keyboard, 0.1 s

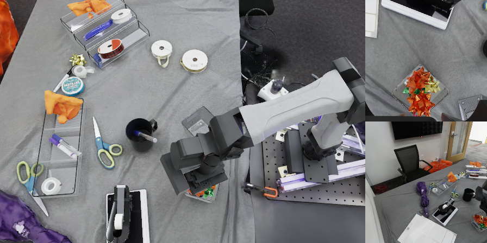R 71 733 221, -24 97 -7, -44 -4 90, 56. Camera 886, 1 89 45, 100 -1 0

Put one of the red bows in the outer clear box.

> d1 f8 l1 x1
